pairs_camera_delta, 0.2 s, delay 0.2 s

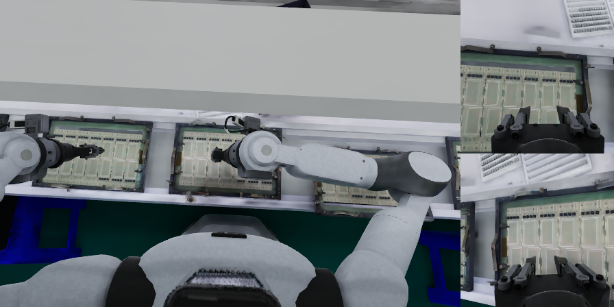R -39 13 913, -35 5 94, 93 13 34, 31. L -407 -9 892, 14 -4 99, 99 -3 -14, 44. Camera 1022, 0 -25 -97

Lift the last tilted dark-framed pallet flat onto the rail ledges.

R: position x=+117 y=+12 z=-12 rotation rx=+2.9 ry=+4.1 rz=-0.5 grip=-1 | L: position x=+126 y=+12 z=-8 rotation rx=-2.2 ry=+3.6 rz=-0.5 grip=+1
